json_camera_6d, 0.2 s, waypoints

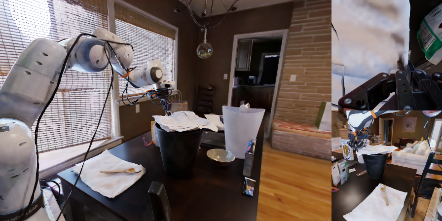R 19 21 1049, 27 92 30, -38 -19 91, 9. Camera 541, 1 -98 -22
{"arm": {"position": [0.019, 0.021, 1.049], "rotation": [-0.888, 0.355, -0.294, -0.376, -0.191, 0.907], "gripper": 0.009}}

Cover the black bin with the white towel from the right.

{"arm": {"position": [0.016, 0.009, 1.050], "rotation": [-0.883, 0.376, -0.282, -0.377, -0.207, 0.903], "gripper": 0.000}}
